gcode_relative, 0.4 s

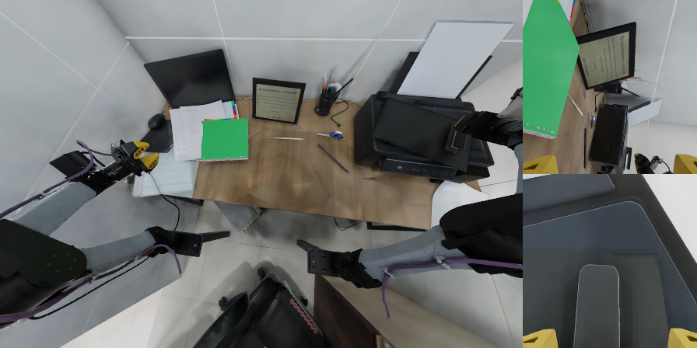R 474 -680 207, 68 -40 -62, -43 -90 11, 48. L 306 390 190, 80 -58 -17, 16 -7 98, 50. Camera 102 -59 628, 33 9 -94, 11 -99 -6

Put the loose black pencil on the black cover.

T1 G91 G1 X0.9 Y45.6 Z11.7 A0.5 B2.5 C8.2 S47.5
T2 G91 G1 X0.0 Y0.0 Z0.0 A0.0 B0.0 C0.0 S49.5
